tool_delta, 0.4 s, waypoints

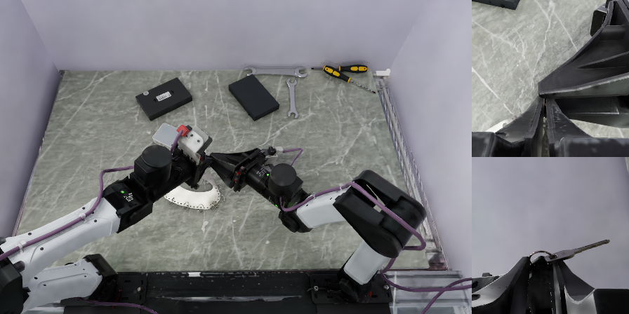R -29 765 450, -75 1 66, -20 95 -25, 20. L -46 753 443, 65 28 71, 74 0 -68, 3. Camera 952, 2 86 51, 100 -3 0

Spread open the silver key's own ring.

R499500500499499499516 L500498500500500500497
